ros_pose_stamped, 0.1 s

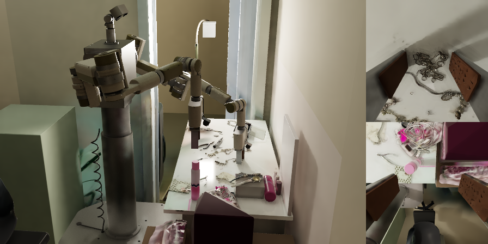R 423 -359 293, 1 0 -100, 0 -100 0, 83. L 624 85 14, 3 -1 -100, -25 -97 0, 57. Camera 523 -1775 890, -10 93 -34, 99 11 0
right_pose: {position: {x: 0.4226, y: -0.3587, z: 0.2928}, orientation: {x: -1.000, y: 0.001, z: -0.004, w: 0.000}}
right_gripper: {position: 0.0831}
left_pose: {position: {x: 0.6243, y: 0.0847, z: 0.0139}, orientation: {x: 0.992, y: -0.126, z: 0.017, w: 0.001}}
left_gripper: {position: 0.0566}

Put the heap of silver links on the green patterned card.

right_gripper: {position: 0.0838}
left_pose: {position: {x: 0.6252, y: 0.0834, z: 0.0119}, orientation: {x: 0.992, y: -0.127, z: 0.015, w: 0.003}}
left_gripper: {position: 0.0564}
